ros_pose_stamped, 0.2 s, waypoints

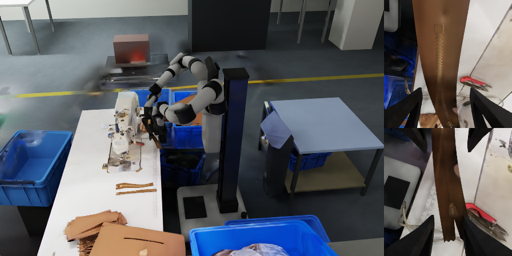R 395 -61 84, 0 61 -79, 94 27 20, 31. L 367 32 82, 27 -19 -94, 94 28 21, 52. Base. Camera 329 1641 1245, -9 -82 -56, -99 11 0
right_pose: {position: {x: 0.3949, y: -0.0607, z: 0.0839}, orientation: {x: -0.544, y: -0.774, z: -0.263, w: 0.187}}
right_gripper: {position: 0.0308}
left_pose: {position: {x: 0.3672, y: 0.0323, z: 0.0816}, orientation: {x: 0.599, y: 0.783, z: 0.006, w: 0.166}}
left_gripper: {position: 0.0517}
base: {forward: 0.0000, left: 0.0000, turn_left: 0.000}

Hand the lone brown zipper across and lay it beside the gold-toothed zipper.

right_pose: {position: {x: 0.3950, y: -0.0606, z: 0.0839}, orientation: {x: -0.547, y: -0.772, z: -0.264, w: 0.188}}
right_gripper: {position: 0.0241}
left_pose: {position: {x: 0.3673, y: 0.0322, z: 0.0800}, orientation: {x: 0.599, y: 0.784, z: 0.003, w: 0.164}}
left_gripper: {position: 0.0221}
base: {forward: 0.0000, left: 0.0000, turn_left: 0.001}
